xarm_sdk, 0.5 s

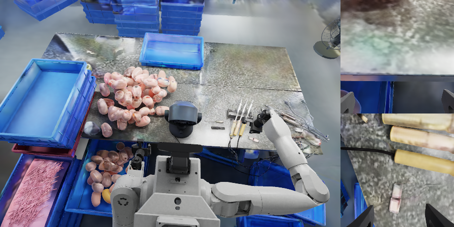R 496 -515 142, 4 9 -100, 98 -19 2, 52. L 365 243 7, 80 0 -60, 1 -100 2, 89. Camera -94 35 1304, 50 2 -87, 7 -100 2
right.set_servo_cartesian([496.1, -514.9, 141.7, 178.9, -5.5, 79.0])
right.set_gripper_position(491)
left.set_servo_cartesian([365.4, 242.8, 6.8, 178.0, -53.4, 2.3])
left.set_gripper_position(838)

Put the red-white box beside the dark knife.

right.set_servo_cartesian([484.5, -571.5, 140.0, 179.5, 0.7, 75.1])
right.set_gripper_position(517)
